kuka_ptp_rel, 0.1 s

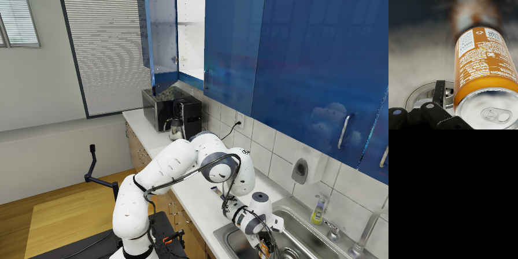R joints -18 44 3 -121 -24 179 13, 585 -119 -42, 23 -4 -97, 14 99 -1, 72. Camera -70 -620 941, 41 81 -42, 89 -45 0

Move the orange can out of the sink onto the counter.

PTP_REL {A1 -0.06, A2 0.13, A3 0.01, A4 0.11, A5 -0.34, A6 0.15, A7 0.33}
GRIP(30.8)
